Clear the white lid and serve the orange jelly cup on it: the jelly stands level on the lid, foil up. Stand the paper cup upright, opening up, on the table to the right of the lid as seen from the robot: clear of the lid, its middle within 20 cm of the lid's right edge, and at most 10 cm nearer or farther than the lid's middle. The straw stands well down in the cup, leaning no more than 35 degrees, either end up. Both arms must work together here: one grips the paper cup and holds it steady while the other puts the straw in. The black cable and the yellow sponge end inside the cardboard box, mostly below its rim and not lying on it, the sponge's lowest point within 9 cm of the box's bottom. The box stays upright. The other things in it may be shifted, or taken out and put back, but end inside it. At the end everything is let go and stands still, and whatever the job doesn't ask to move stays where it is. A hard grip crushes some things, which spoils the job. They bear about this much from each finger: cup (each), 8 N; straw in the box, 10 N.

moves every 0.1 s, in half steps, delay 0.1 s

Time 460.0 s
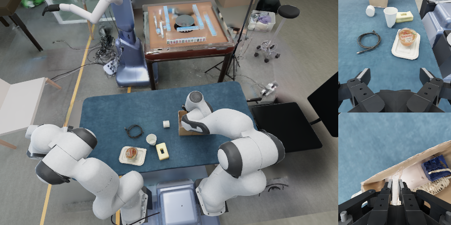C559 R529758403499596528591513460011e568641293 L371762348575566507510498401085e406651294

R508422481 L587492516503492494500
R509420479 L591494517503492494500
R509414479 L600496520503492494500
R510428483 L583496516502492496500
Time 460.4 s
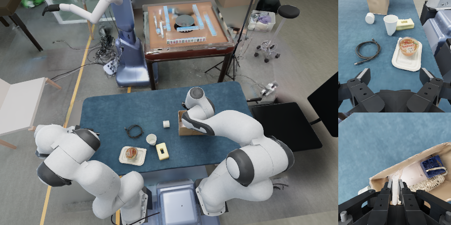C559 R528748402498596528591513460011e574641287 L382762350578563507510498401085e410648292

R510432483 L587496516502492496500
R512438481 L591494517503492494500
R512438481 L601494518503492492500
R512450483 L581494513503492494500
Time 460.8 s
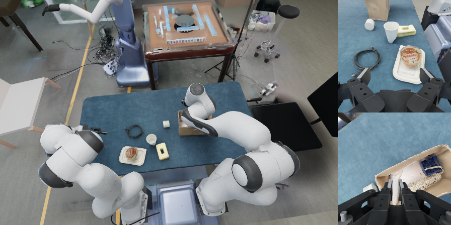C559 R528740401498596528591513460011e577642283 L394763352580560508510499401085e414647291

R514462485 L583494514500492496500
R516476486 L587494514501492494500
R516484486 L599494518501492494500
R516486486 L581494513502492496500
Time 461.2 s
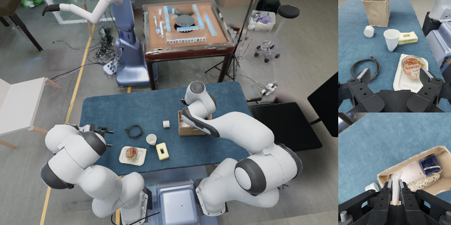C559 R528737401498596528591514460011e578642281 L405763354582556508510499401085e417645289

R516486486 L583496514500492496500
R513486489 L587494514501492494500
R509488493 L597494515501492494500
R505492495 L577496511500492496500
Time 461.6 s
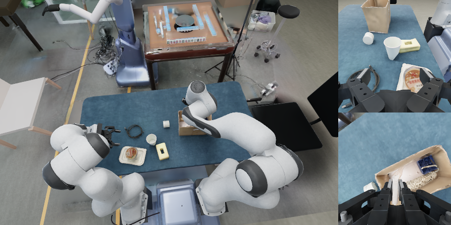C559 R529736400499596527590513459011e579642280 L417764356584553509511499401085e420644289

L581498511500494496500
R498504498 L585500512500492496500
R498506500 L593502515501492494500
R498508500 L599514514500494496500
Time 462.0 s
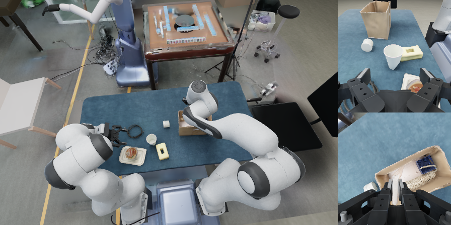C559 R530735399499596527590513459011e580643279 L428765358586550509511499401085e422644289

R498506500 L597524511500494498500
R498506502 L577524509502494498500
R498504502 L566528506
R498502504 L552530506
